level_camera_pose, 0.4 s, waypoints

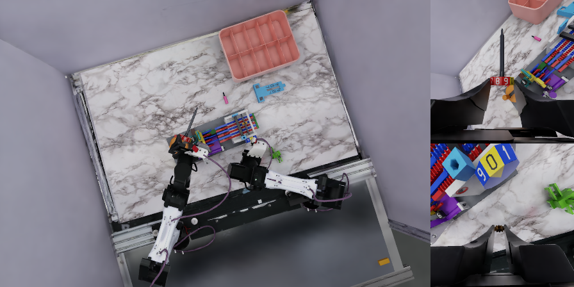R 127 1399 -2, -4 86 51, 97 15 -18, 21. L -116 1251 79, 12 35 93, 84 46 -28, 50. Camera 1462, 0 100 5, 100 0 0
R532850250496586551597515482021 L471813270512535593584546472050

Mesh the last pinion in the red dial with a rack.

R531819252500587549600503495000 L471813270512535593584546472009
